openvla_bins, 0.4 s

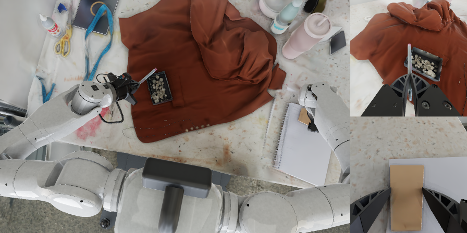R 568 10 1048, 45 30 84, -34 93 -15, 70. L -148 -125 1012, 48 -29 83, 67 73 -13, 8. Camera 1072, 0 -16 -99

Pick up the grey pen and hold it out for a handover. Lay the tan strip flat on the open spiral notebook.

128 129 128 128 128 128 83 193 137 123 128 142 222 0
